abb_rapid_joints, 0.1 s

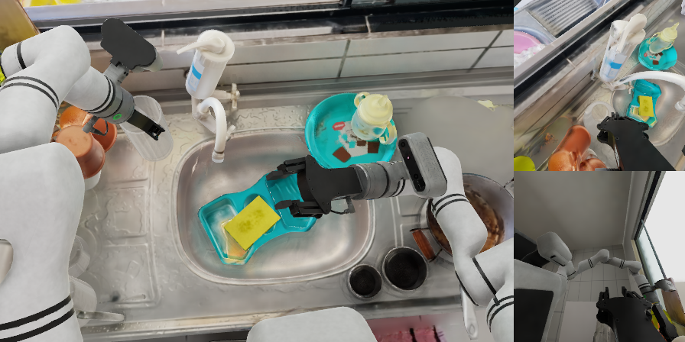R joints 42 113 -94 -28 -32 -108 68, 290 10 333, -17 86 49, 98 18 2, 38. L joints 78 68 43 48 -8 56 -123, 484 217 159, 19 -19 -96, -71 -70 -1, 5. Camera 107 58 928, 34 -3 -94, -8 -100 0
T_ROB_R: MoveAbsJ [41.7,112.7,-94.1,-28.4,-31.5,-108.3,68.0], vmax, fine, tool0;
T_ROB_R: g_MoveTo 37.8;
T_ROB_L: MoveAbsJ [78.2,67.7,43.4,48.2,-8.5,56.1,-122.7], vmax, fine, tool0;
T_ROB_L: g_MoveTo 4.8;

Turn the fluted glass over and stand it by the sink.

T_ROB_R: g_MoveTo 37.7;
T_ROB_L: MoveAbsJ [79.9,69.0,43.2,44.6,-8.6,57.6,-122.4], vmax, fine, tool0;
T_ROB_L: g_MoveTo 0.0;
